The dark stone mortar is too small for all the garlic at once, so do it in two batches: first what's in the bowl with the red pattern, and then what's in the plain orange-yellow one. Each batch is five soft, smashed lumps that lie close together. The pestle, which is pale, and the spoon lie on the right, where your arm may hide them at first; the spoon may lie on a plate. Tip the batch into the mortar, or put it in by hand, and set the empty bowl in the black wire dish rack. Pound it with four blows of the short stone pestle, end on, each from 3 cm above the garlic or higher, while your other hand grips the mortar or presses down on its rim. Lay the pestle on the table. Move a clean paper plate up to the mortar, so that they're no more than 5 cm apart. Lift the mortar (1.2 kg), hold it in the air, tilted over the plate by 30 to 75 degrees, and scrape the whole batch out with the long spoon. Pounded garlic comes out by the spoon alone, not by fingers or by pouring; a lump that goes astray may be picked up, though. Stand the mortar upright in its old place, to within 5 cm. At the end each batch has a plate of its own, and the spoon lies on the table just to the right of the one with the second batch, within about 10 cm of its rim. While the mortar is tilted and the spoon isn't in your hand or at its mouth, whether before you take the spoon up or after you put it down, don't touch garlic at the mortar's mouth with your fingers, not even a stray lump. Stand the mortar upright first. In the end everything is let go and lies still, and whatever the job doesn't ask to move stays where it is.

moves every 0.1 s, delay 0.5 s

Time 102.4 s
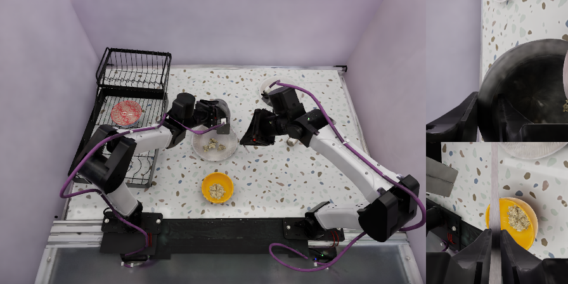C561 R525686356441573535579561506010 L508697399578531554501586448017

L505470507512500493490
L505470507512500493490
L505470507512500493490
L504470508512500493490
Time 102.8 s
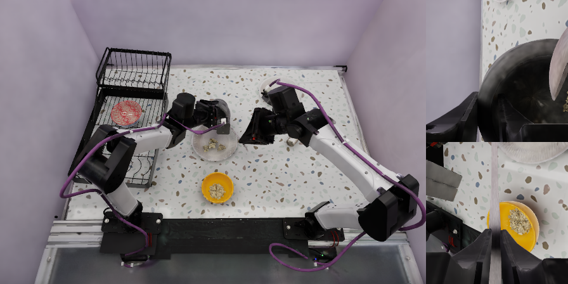C561 R525686357441572536579562506010 L508697399578531554501586448017

L504470508512500493490
R499501503 L504470508512500493490
R498503506501500501491 L505470507512500493490
R496506515 L505471507512500493490
R494510523502500501491 L505471507511500492490
R492513529 L504471508511499492490
R493511534 L504471507511499492490
R495507535503499502491 L504471507511500492490
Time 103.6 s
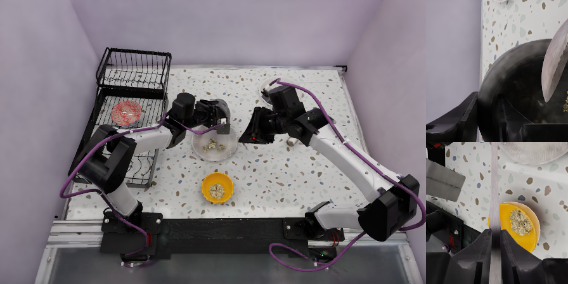C561 R524685357441572536578562506010 L508697399578531554501586448017

R496505533504498502491 L504471508511499492490
R499507530503498501491 L504471508511499492490
R500508527501498500491 L505471507511500492490
R500508521498497498491 L504471508511499492490
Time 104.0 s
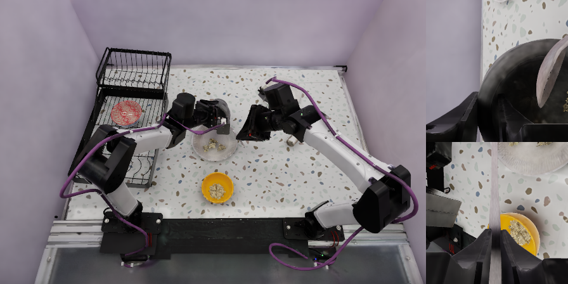C561 R523689363441572536579561504010 L508696399578531554501586449017

R500508516495496498491 L504471508511499492490
R502509510492496496491 L505471506511500492490
R506513506489496494491 L506471506511501492490
R508513503488495493491 L507471505511502492490
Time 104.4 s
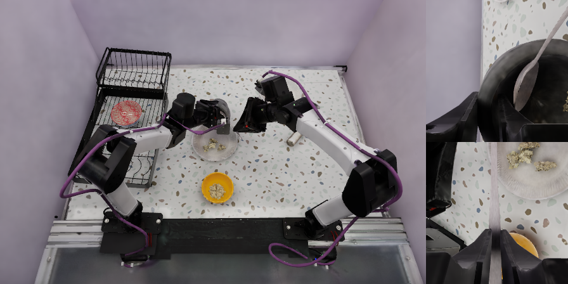C561 R521691372440572536578563505010 L508696399578531554501586449017

R509514501488494492491 L507470504511502492490
R509514498488494492491 L508470504511502492490
R509514495487493492491 L509469504511503492490
R508514491487492492491 L509468504511503491490
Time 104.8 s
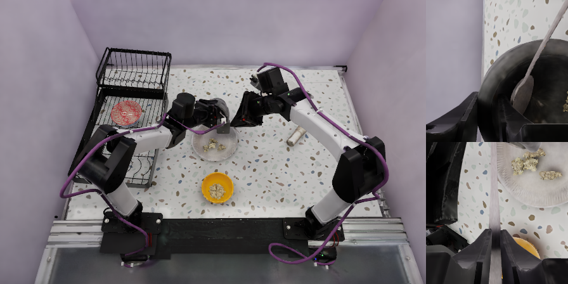C561 R518691376438573530577564505010 L507697400576532556502586449017

R508514488486491492491 L509468505511502491490
R507515481486492493491 L509467505512502491490
R505515476486492494491 L509466506512502491490
R505513472489494495491 L507466507512501491490
